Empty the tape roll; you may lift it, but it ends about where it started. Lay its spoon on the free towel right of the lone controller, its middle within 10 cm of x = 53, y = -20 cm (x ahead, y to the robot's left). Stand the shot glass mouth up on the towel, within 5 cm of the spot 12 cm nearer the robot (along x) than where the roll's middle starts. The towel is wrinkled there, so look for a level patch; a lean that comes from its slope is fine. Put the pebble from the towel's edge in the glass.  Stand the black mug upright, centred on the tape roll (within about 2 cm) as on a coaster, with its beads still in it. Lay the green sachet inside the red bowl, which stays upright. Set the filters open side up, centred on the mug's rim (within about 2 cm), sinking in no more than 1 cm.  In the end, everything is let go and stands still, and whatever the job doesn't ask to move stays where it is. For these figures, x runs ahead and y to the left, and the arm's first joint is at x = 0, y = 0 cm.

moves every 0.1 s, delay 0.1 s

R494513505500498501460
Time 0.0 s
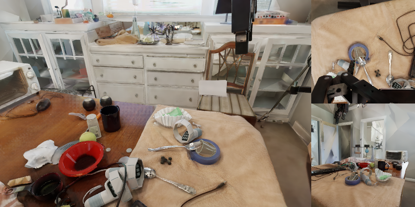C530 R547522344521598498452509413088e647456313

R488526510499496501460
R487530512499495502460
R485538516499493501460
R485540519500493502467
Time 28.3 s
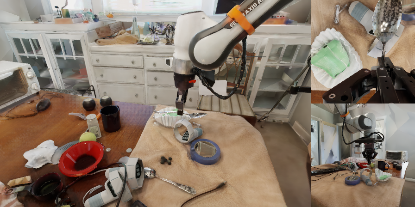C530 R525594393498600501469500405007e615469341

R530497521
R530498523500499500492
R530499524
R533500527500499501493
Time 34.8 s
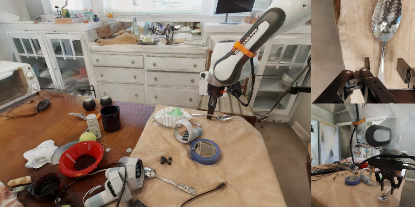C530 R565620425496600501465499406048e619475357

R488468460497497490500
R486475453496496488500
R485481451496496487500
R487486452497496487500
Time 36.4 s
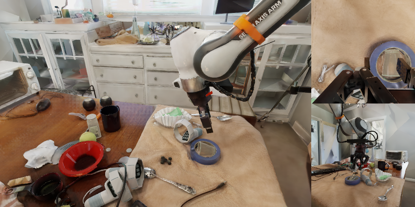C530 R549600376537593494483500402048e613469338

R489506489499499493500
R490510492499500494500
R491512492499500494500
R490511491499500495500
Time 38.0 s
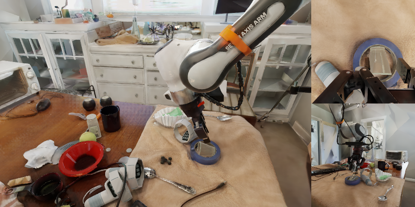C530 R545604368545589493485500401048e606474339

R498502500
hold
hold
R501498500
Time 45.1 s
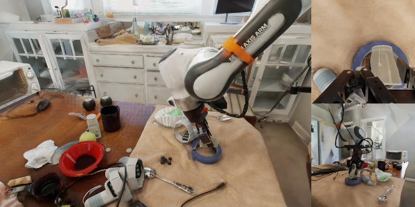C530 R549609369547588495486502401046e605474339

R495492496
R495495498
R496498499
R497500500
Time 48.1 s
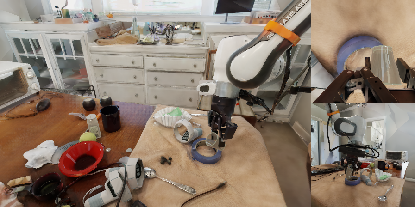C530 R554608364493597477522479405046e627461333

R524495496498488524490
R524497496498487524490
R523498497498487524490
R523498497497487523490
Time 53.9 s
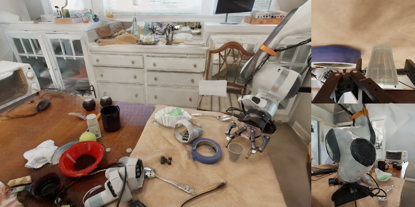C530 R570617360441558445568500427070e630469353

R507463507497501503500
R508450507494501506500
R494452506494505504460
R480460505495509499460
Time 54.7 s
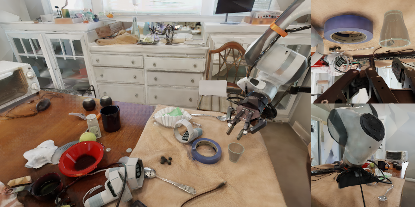C530 R566601365438556446564497423034e635463344

R453501498503512488500
R451501501503513487500
R453501504503513488500
R452501504503514488500
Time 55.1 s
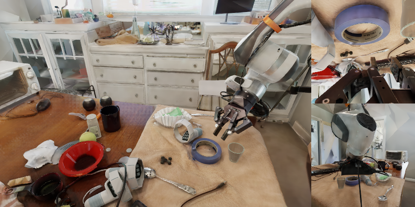C530 R552601365441567455553491416029e632462338

R451502505503514488500
R454503504502513489500
R451505504502513488500
R450508504502514487500
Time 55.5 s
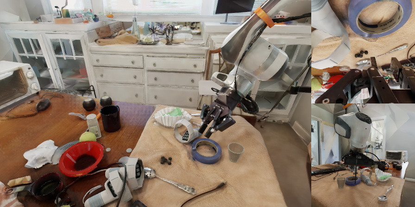C530 R539599367444576466541489409029e629462336

R453511504502512487500
R452512504502512487500
R451513504502512486500
R453514505502512487500
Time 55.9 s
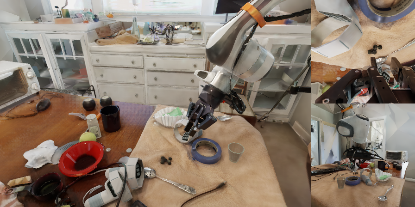C530 R526598368451584475528488405029e623464335

R451514505502513487500
R450515506502513486500
R454516507502513487500
R452516508502513487500
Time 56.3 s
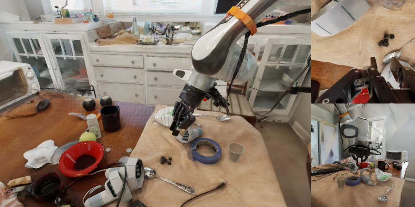C530 R513598369461590483515488402029e615467336

R451517508502513486500
R454517507502512486500
R452517506502512485500
R451517506502512485500
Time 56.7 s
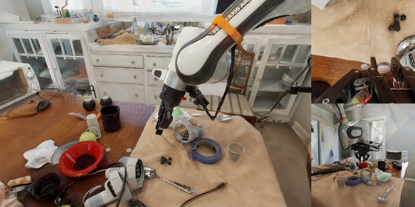C530 R500599371470595491500490400029e606472335

R453517506502511485500
R452518507502512484500
R450520507502512483500
R454521507503511484500
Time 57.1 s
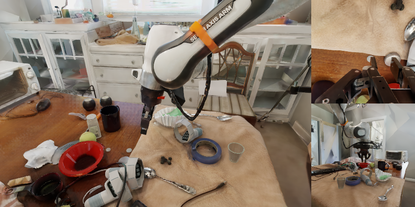C530 R487599372482598495487493401029e595481333

R455529507503510485500
R458536506503509487500e453572505
R463539505503507488500
R471542504502504491500
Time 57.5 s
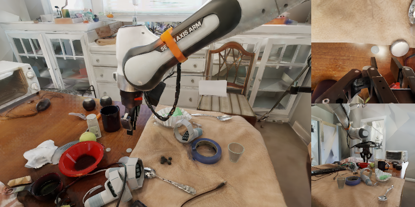C530 R476601374494600499475497403029e585493333

R479540502501502494500
R486537501500500496500
R492532501500500497500
R495527500500499497500
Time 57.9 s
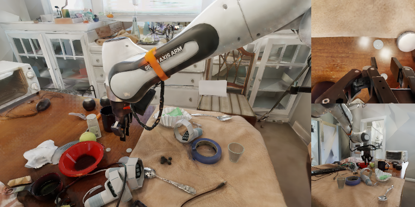C530 R470610375497600501472500404029e578506334

R497523498500499497500
R498522497499499497500
R499522496499499497500
R500523496499499497500
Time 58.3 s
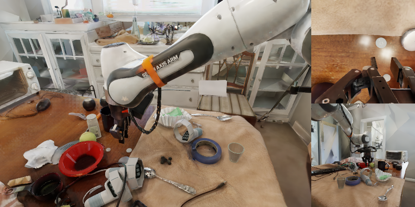C530 R468613376497600501472500404029e577510335

R500522495499499497500
R501519495499499497500
R501516494
R502514495
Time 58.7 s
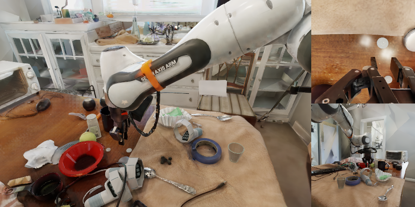C530 R468615377498600501472501404029e576512335

R502513494499500497500
R502512495
R501509496
R500505497
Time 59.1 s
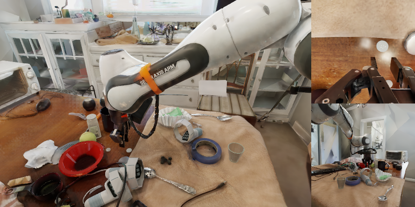C530 R468618376500600501472501404029e575514335

R499501498
R499498498
R500497498
R501498499
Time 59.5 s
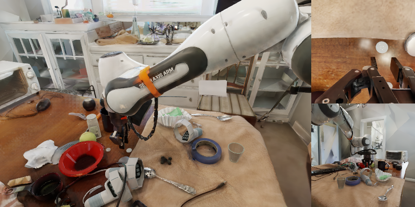C530 R468619376500600501472501404029e575515335

hold
hold
hold
hold
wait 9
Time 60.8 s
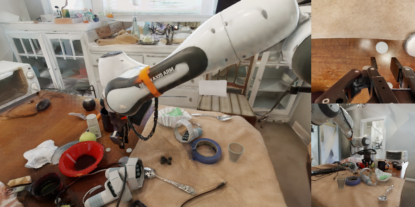C530 R468619375500600500472501404029e575515335

hold
hold
hold
hold
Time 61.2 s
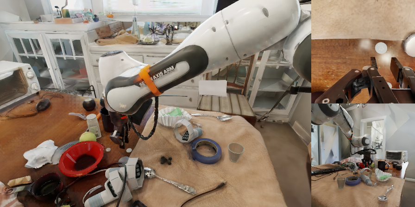C530 R468618375500600500472500404029e575514335

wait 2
R504504499
R508507498
R511508497
R510508497
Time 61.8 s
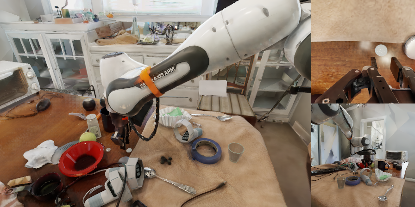C530 R470620375501600500472500404029e575514335

R509507497
R507506498
R505507499
R503507499
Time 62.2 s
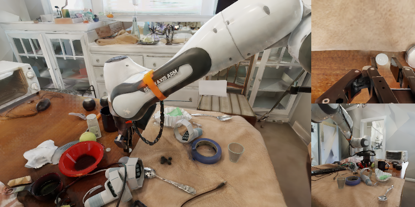C530 R472622374501600500471501404029e576512334

R501507499
R499506499
R498504500
R497502500
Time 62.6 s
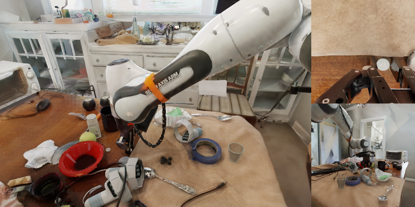C530 R473624374501600500471501404029e576511334

R497502500
R497502500
R497502500
R498501500
R498501500
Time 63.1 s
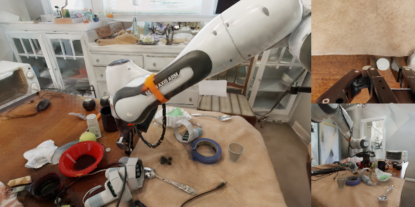C530 R473624374501600500471501404029e576511334

hold
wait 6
R499502500
R499502500
hold
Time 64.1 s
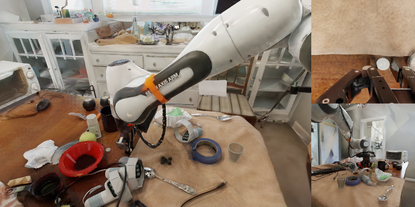C530 R473625374500600501472501404029e576511334

hold
R499500500500500500470
R499500500500500500470
R499501500500500500474
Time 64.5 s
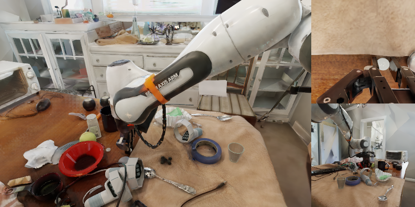C530 R473625374500600500472501404025e576512334

R500501500500500500479
R500501500500500500479
R499501500500500500479
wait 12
R503489501
R505478501
R519473499
R533469497
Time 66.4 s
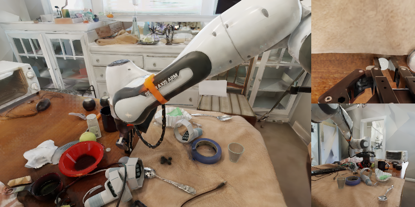C530 R472624374500600501472500404020e576511334

R542470495
R553471493
R560473491
R565474489
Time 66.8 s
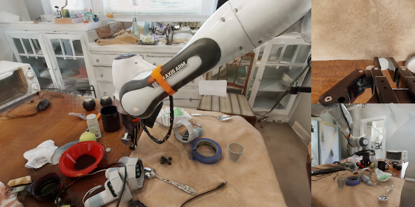C530 R479620374500600500471500404020e579503333

R555478490
R556477490
R558477490
R563476491
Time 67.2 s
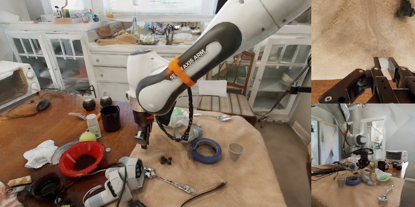C530 R490617372500600499471499404020e586492332

R553478493
R555477492
R557477492
R561477492
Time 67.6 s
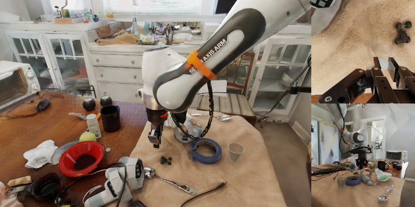C530 R502614370500600499471499404020e592483331

R552480493
R553479492
R555478492
R560478491
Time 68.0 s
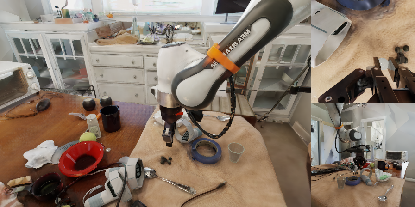C530 R513611369501600499471500404020e599476329

R551480492
R552480491
R554479490
R559479490
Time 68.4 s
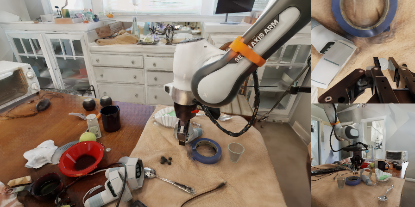C530 R525608367501600500471500404020e607470328

R549481491
R551481490
R552481489
R558481489
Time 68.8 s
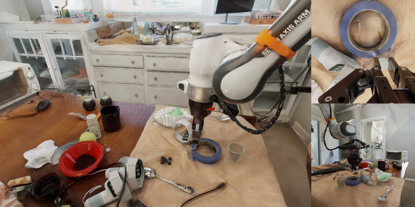C530 R536605366502600500472501404020e616464327

R548483490
R549482488
R549482488
R550483488
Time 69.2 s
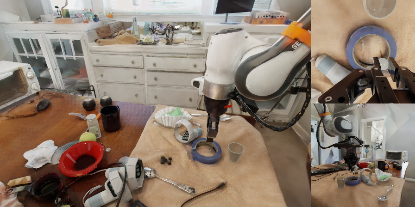C530 R546603365502600500473501404020e625461326

R547484489
R542487490
R537491491
R533494491
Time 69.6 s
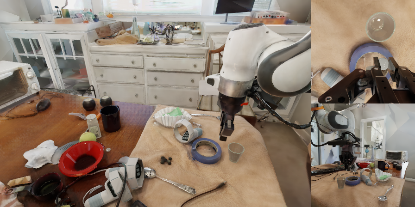C530 R558600363502600500473501404020e636458325

R529495492
R525496493
R522496494
R521496495
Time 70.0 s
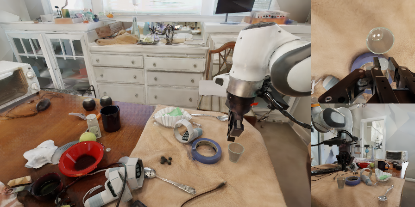C530 R563600362502600500473501404020e642457324

R520496495
R520496495
R517496495
R514496495
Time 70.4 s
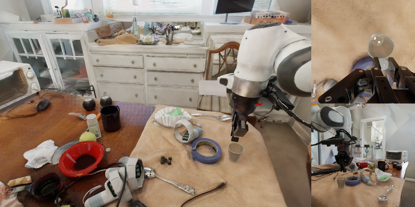C530 R566600362502600500473501404020e644457323

R512497496
R510497496
R509497496
R506497497
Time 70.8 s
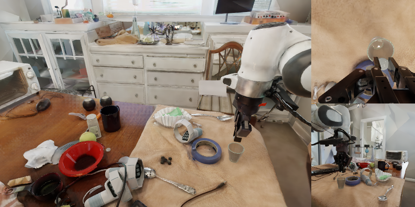C530 R568599361501600501473501404020e647456323

R503497498
hold
hold
R498501501
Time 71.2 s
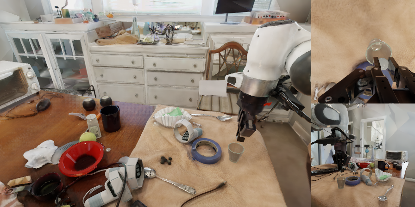C530 R570598360499600500472500404020e650456322

R498502501
R498502501
R498502501
R498502501
R498502501
R498502501
R498501502
R497500501
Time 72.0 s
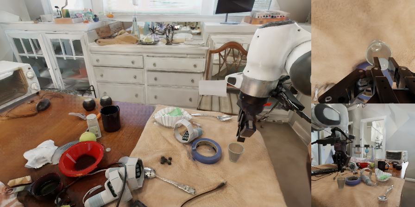C530 R570599360500600500472500404020e650456323

R498500501
hold
hold
hold
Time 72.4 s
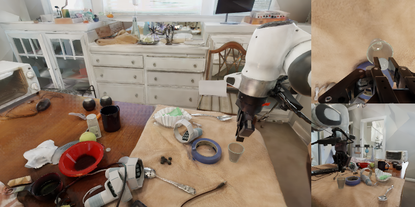C530 R569599361500600501472501404020e649456323

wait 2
R500508499
R500515499
R500519499
R502521498
R502519498
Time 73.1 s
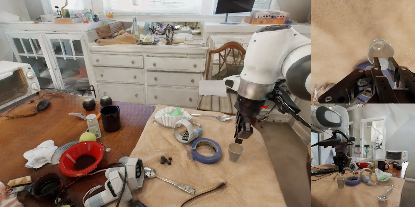C530 R569602361500600501472501404020e646457323

R502516498
R502511498
R502510498
R502510498
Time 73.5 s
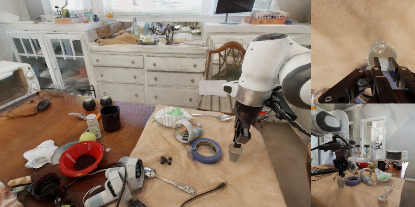C530 R569606361501600502472502404020e641457325

R502510499
R503510499
R503508499
R503505499
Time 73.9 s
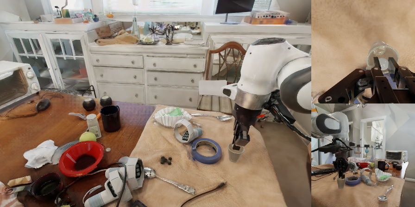C530 R569608361501600502471502404020e638458325

R503503499
R503501499
R503500499
R503500499
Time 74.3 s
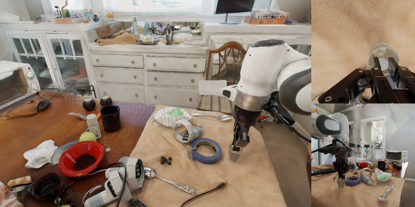C530 R569609361501600502471502404020e637458325

R502500499
R502500498
R502500498
R502500498
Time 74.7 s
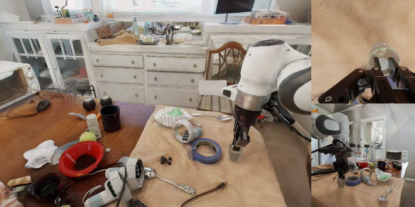C530 R569609361500600501472501404020e637458325

hold
hold
hold
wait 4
R500499500500500500514
